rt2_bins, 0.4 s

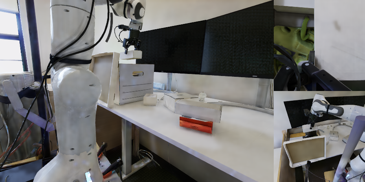R 459 438 337, -2 35 -94, 99 10 2, 77. Camera -60 -428 253, 54 82 -19, 83 -55 0

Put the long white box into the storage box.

0 148 202 85 126 128 127 32
